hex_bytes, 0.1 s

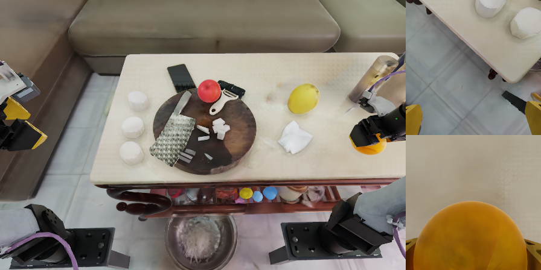R 458 479 323, -5 99 12, 98 2 18, 69. L -383 376 292, 33 88 35, 72 0 -69, 85. Camera 549, 0 82 58, 100 -1 0

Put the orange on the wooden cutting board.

8AC7157B17F180C814B1A800800800800800800149
